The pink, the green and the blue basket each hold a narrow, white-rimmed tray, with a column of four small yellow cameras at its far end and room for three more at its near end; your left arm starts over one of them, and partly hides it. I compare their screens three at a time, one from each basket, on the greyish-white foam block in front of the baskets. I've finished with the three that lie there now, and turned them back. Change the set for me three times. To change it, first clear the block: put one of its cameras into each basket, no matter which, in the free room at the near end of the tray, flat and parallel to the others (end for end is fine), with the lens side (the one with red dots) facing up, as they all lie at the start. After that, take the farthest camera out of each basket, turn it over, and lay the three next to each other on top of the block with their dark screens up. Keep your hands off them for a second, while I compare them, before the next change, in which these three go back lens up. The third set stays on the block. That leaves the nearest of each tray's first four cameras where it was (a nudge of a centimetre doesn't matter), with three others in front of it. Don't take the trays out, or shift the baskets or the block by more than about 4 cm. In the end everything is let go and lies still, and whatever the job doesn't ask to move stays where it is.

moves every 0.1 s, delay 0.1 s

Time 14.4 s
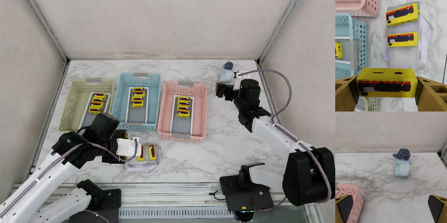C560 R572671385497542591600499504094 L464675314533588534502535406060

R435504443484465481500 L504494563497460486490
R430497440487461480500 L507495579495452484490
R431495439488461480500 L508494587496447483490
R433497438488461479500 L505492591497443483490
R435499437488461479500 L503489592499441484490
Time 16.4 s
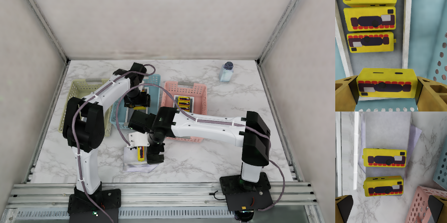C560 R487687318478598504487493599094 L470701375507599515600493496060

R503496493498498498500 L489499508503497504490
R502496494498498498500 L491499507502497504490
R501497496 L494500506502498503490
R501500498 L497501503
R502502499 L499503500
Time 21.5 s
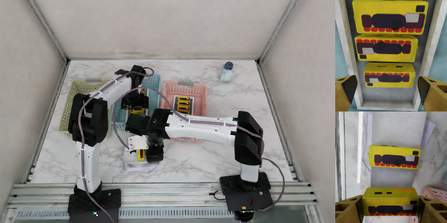C560 R487687315482598501484496599060 L466704376501599511600499502072

R512453519502520517490 L501402504526500491500
R520484531497534511490 L500433501518500494500
R523501543493545509490 L500456501512500496500
R523503551493553511490 L501473502508500498519
R520497556494557514490 L501477502507500498519
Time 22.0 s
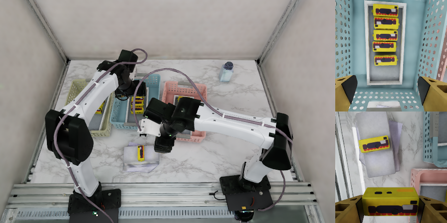C560 R497676322471595507516497599060 L466678377509594533600491501076

R519493557496559516490 L501476502507500498509
R520492559497560516490 L501476503507500498500
R521494559497561515490 L502477497508504499500
R522494560497561514490 L503478491509509499500
R524495559497560514490 L506482472510521502500
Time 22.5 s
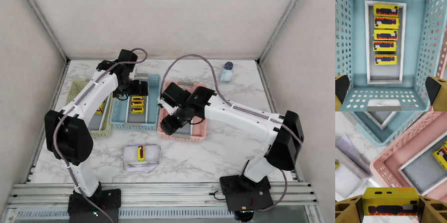C560 R508679341472594518576510564060 L466677376509594534600490500090

R525497559497560513490 L509490457510532505500
R521505552497553509490 L514495442511544508500
R516513546497545506490 L520496436513553509500
R507530535495532499490 L521497433515558509500
R502541528494522495490 L521497433515561509500
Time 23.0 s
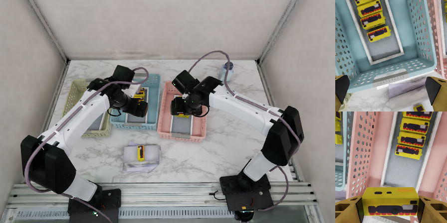C560 R519683355481595524598518505060 L467676354516593533592498460090

R498545522495514493490 L521499433515562509500
R497544520495509492490 L521502431514562510500
R497525520500506496490 L517507434511557511500
R496509520504505499490 L513511437508552511500
R497497520506504501490 L508526453499540513500
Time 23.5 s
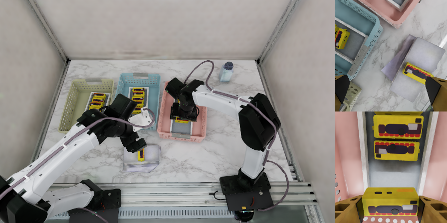C560 R520701357495599511599506492060 L475675326530591529542515410090

R497494519507504502490 L505540466492530516500
R497494519507504501490 L502541481490518515500
R497494519507504501490 L499537489490511512500
R497495516506503501490 L497523493495507507500
R499498511504502501490 L497513495498505504500
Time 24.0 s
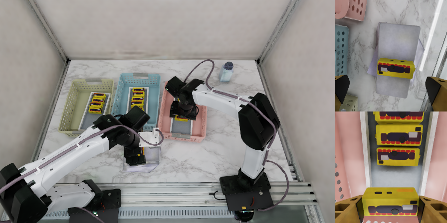C560 R519700360494599515599507490060 L477685317522597513513510401090

R500502505 L497509495499504502500
R500502501 L497509495499504502500
R500503499 L497509495499504502500
R500503498 L497509495499504502500
R500502498 L498507496499503502500
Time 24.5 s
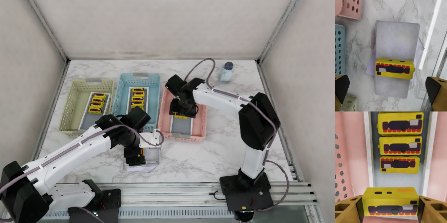C560 R519699362494598518599509488060 L477687316520597512511510401090

R500502498 L500503498
R500501498
R500501498
R500501498
R500501498
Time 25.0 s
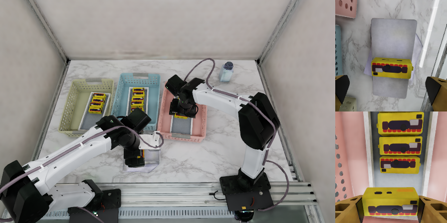C560 R519699362494598518599508488060 L477688315519598511509509401090

R501501498
R501505498498500499490 L499507500498500502500
R502509498497500498490 L499514499496500504500
R503514497495500497490 L499522499493501507500
R503516497494500497490 L499525499492501508500
R503515497494501497490 L500518500494501506500
R503514498494501498490 L501511501496501503500
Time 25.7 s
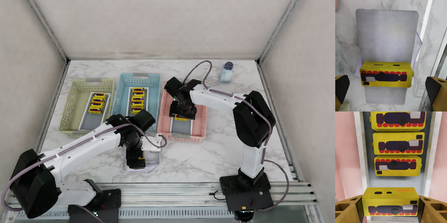C560 R520704361497599514599504488060 L476695314511599502508501400090

R502513498495501499490 L501503501
R502512498494501499490
R501509498495501500490 L501499501
R500508498495501500490 L501498501
R499502499496500501490 L501499501
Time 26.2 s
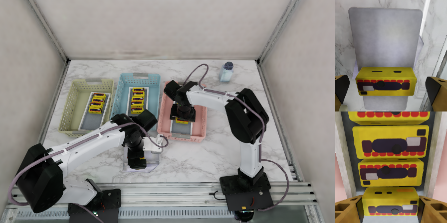C560 R521711361502600509599499487060 L476697314509600500507499400090

R498499499497500502490 L501499501
R497499499497500502490
R497499499498500502490
R498499499 L501499501500499500461
R498499499 L501499501500500500461
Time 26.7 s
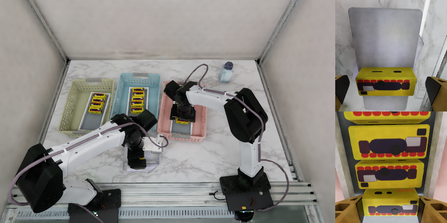C560 R522711361502600508599499487060 L476697314509600500507499400080

R498499499 L501499501500500500481
R498499499 L501498501500499500492
R499499499 L501498501500499500492
R500499498 L501498501501500499492
R501499499499500500514 L501498501
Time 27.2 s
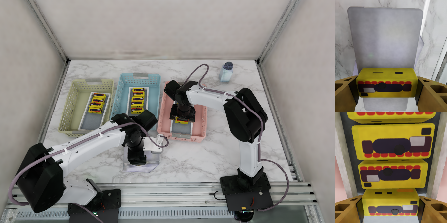C560 R521711361500600506599501486060 L476698314509600500507499400060

R501499499500500499514 L501498501
R501500499500500499510 L501498501
R502500499 L501498501
R502500499 L501498501
R502500499 L501498501
R502500499 L501498501
R502500499 L501498501
R500482501504500503500 L500479500507499493490
R498463503508500507500 L500460500514499487490
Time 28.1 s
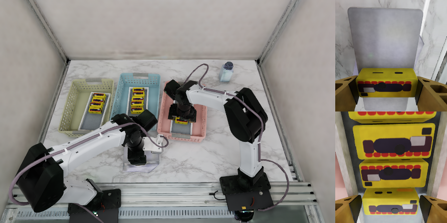C560 R521711361500600506599501486072 L476697315509600500507499400060

R497444511514500510500 L497439500522498480490
R496428518519500513500 L493431499525498477490
R500440537522500509506 L480449508518490483490
R505458554523501504506 L469470517510483489490
R510479572524502498500 L453495536501472494490
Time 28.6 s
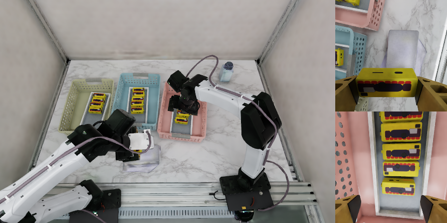C560 R519695366490597520598512487076 L474673316536588530516526405060

R512491582525502495500 L444506545496467496490
R507508575521501493500 L437510552495462496490
R505519563516500492500 L438512556494462495490
R501524541510499493500 L438509561496461494490
R498523527506499495500 L438504566499459494490
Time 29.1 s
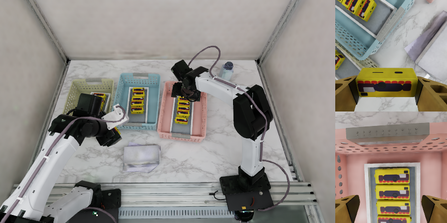C560 R525699388499594535599506486077 L448676334520590538562519424060

R497511519506499498500 L436501568501458494490
R496500517507500500500 L434501568501456495490
R496493517508500501500 L434505564499457496490
R496492517508500502500 L437508557498458497490
R496492516507500502500 L450521542494466499490
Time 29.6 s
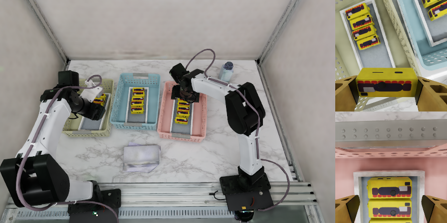C560 R525705390503594534599502487077 L424679359506592540593510464060

R496493515507500501500 L462534529491474499490
R497494513506500501500 L476551514486483499490
R498496509504500501500 L484562506482489499490
R499498505 L488549503486493500490
R500500502 L489533502491494501490
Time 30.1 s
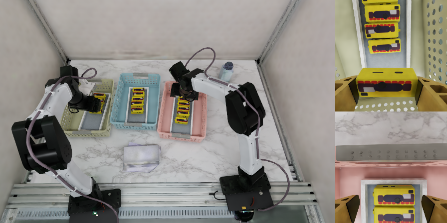C560 R524703393502592540599503487077 L416694367502597524599501485060

L489514502497495503490
L489506503499496503490
L489506503499496503490
L490506503499496503490
L490506502498496503490
